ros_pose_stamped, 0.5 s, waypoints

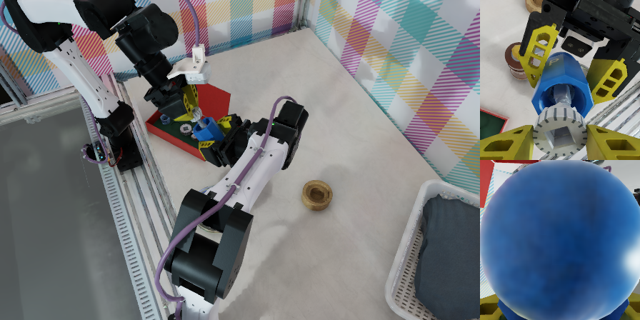R 192 56 230, -52 79 -33, -83 -56 -5, 50. L 165 92 290, 38 -48 -79, -55 -80 22, 33. Camera 46 -413 865, 23 50 -83, 91 -42 0
right_pose: {position: {x: 0.1916, y: 0.0560, z: 0.2301}, orientation: {x: -0.728, y: 0.367, z: 0.500, w: 0.290}}
right_gripper: {position: 0.0500}
left_pose: {position: {x: 0.1651, y: 0.0918, z: 0.2896}, orientation: {x: 0.913, y: -0.249, z: 0.259, w: 0.190}}
left_gripper: {position: 0.0331}

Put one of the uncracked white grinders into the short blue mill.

right_pose: {position: {x: 0.1913, y: 0.0567, z: 0.2302}, orientation: {x: -0.728, y: 0.370, z: 0.500, w: 0.288}}
right_gripper: {position: 0.0384}
left_pose: {position: {x: 0.1642, y: 0.0900, z: 0.2929}, orientation: {x: 0.909, y: -0.254, z: 0.266, w: 0.196}}
left_gripper: {position: 0.0278}
